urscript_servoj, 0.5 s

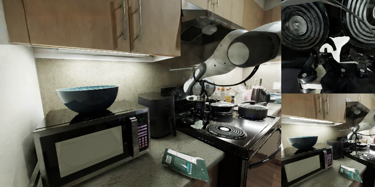R joints -8 39 -26 -93 21 125 -123, 589 -344 94, -2 2 -100, -99 15 2, 69. Camera 176 458 446, 81 -57 -14, -58 -82 -4
servoj([-0.1479, 0.6769, -0.4623, -1.6155, 0.3659, 2.1862, -2.1498])
rq_move(57)

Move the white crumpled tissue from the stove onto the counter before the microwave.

servoj([-0.1599, 0.7064, -0.4487, -1.6249, 0.3794, 2.2455, -2.1831])
rq_move(173)
